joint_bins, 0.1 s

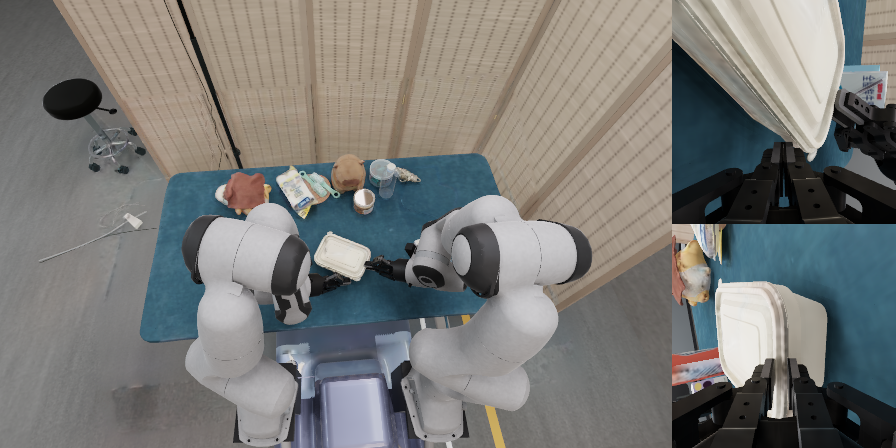R joints -25 11 27 -160 113 131 -128, 367 -87 74, 37 76 -53, -22 -48 -85, 10. L joints -27 17 10 -161 -122 118 41, 318 2 56, 25 -84 -47, 13 -46 88, 1. Camera -99 38 1171, 50 -1 -87, -2 -100 0

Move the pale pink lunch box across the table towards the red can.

128 128 128 128 127 128 129 0 128 128 128 128 128 128 128 0
